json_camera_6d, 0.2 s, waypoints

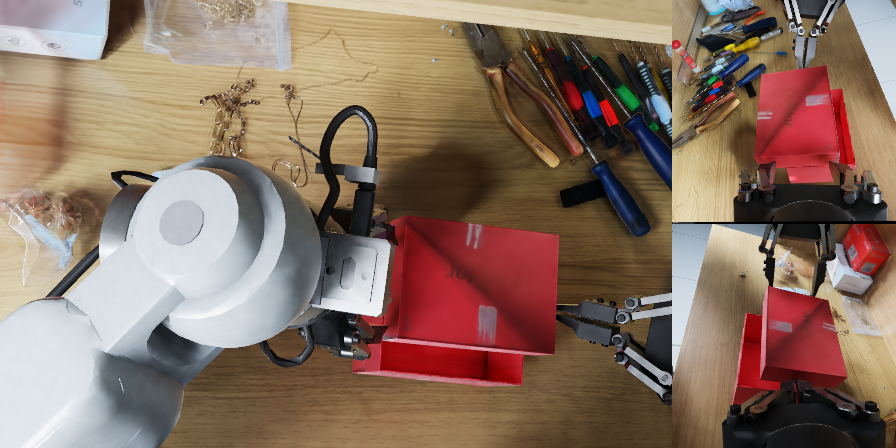R 176 69 818, -81 -19 55, 16 -98 -9, 5. L 38 46 781, 36 10 93, -13 99 -6, 63. Camera 859, 26 -21 -94
{"right": {"position": [0.176, 0.069, 0.818], "rotation": [-0.556, -0.013, -0.831, 0.163, -0.982, -0.094], "gripper": 0.005}, "left": {"position": [0.038, 0.046, 0.781], "rotation": [0.923, 0.096, -0.373, -0.126, 0.990, -0.058], "gripper": 0.063}}

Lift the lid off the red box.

{"right": {"position": [0.170, 0.024, 0.825], "rotation": [-0.541, -0.001, -0.841, 0.159, -0.982, -0.101], "gripper": 0.006}, "left": {"position": [0.037, 0.003, 0.792], "rotation": [0.918, 0.082, -0.387, -0.114, 0.992, -0.062], "gripper": 0.062}}
